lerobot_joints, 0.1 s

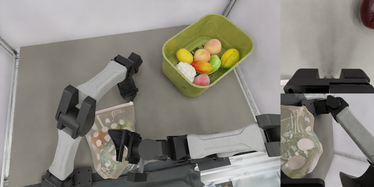R joints 84 76 34 15 12 -86, 121 69 155, 31 85 -43, 12 42 90, 71. L joints -42 135 109 -66 0 -51, 290 -3 16, -1 1 -100, 16 -99 -1, 12. Camera -10 10 826, 37 -8 -92, -19 -98 1
{"right_j1.pos": 83.5, "right_j2.pos": 75.8, "right_j3.pos": 34.4, "right_j4.pos": 15.3, "right_j5.pos": 12.0, "right_j6.pos": -85.7, "right_grip.pos": 96, "left_j1.pos": -41.7, "left_j2.pos": 134.7, "left_j3.pos": 109.4, "left_j4.pos": -65.6, "left_j5.pos": 0.2, "left_j6.pos": -51.0, "left_grip.pos": 16}

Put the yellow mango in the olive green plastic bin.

{"right_j1.pos": 84.3, "right_j2.pos": 75.7, "right_j3.pos": 31.8, "right_j4.pos": 14.3, "right_j5.pos": 11.0, "right_j6.pos": -84.2, "right_grip.pos": 97, "left_j1.pos": -40.0, "left_j2.pos": 130.4, "left_j3.pos": 102.1, "left_j4.pos": -62.5, "left_j5.pos": 0.1, "left_j6.pos": -49.4, "left_grip.pos": 0}
